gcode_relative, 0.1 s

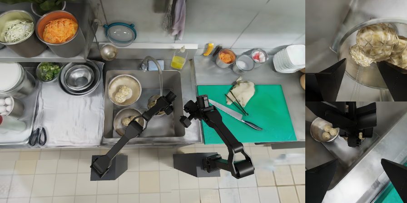R 309 -188 384, 32 33 -89, 71 -70 -1, 86. L 437 -67 141, 34 -6 -94, -58 77 -26, 61. Camera 57 77 1403, 30 -6 -95, -2 -100 5

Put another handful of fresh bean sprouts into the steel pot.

T1 G91 G1 X0.0 Y0.0 Z0.0 A0.0 B0.0 C0.0 S86.0
T2 G91 G1 X-0.9 Y0.8 Z12.9 A0.0 B0.0 C0.2 S64.7
